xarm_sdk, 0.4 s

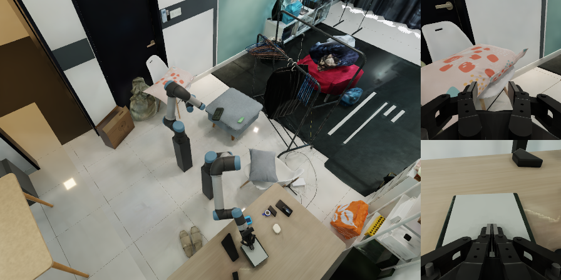R -301 -1054 814, -20 -82 -54, -97 23 0, 1. L 389 633 700, 46 85 -25, 85 -50 -17, 43. Camera -817 -1176 2728, 39 45 -80, 75 -66 0
right.set_servo_cartesian([-301.3, -1053.6, 813.7, 179.7, -57.3, -103.2])
right.set_gripper_position(12)
left.set_servo_cartesian([388.5, 632.8, 699.7, -145.8, -72.7, 26.3])
left.set_gripper_position(428)

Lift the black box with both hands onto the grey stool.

right.set_servo_cartesian([-304.0, -1046.7, 811.7, 179.7, -56.8, -103.3])
right.set_gripper_position(6)
left.set_servo_cartesian([388.6, 632.8, 699.8, -145.9, -72.7, 26.4])
left.set_gripper_position(427)
